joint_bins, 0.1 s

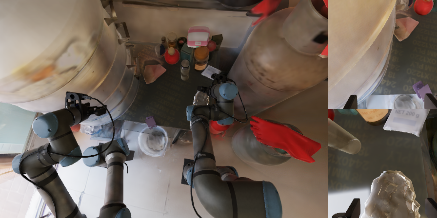R joints -80 -89 -124 -38 101 18, 510 -303 694, 31 23 -92, -7 -96 -26, 87. L joints -62 -37 -113 -95 77 25, 269 234 949, 48 -1 -88, 0 -100 1, 88. Camera 126 -215 1715, 22 15 -96, 17 -98 -11

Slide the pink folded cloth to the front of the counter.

128 127 128 129 128 128 254 128 128 128 128 128 128 255
